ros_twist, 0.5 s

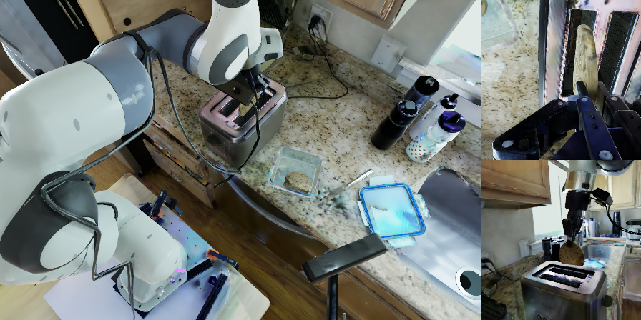R 484 50 301, 20 3 -98, -4 100 2, 11. Camera 40 -292 984, 34 29 -90, 64 -77 -1

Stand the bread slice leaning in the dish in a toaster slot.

twist: {linear: {x: 0.001, y: 0.008, z: -0.024}, angular: {x: 0.00, y: 0.01, z: -0.01}}
gripper: {position: 0.011}
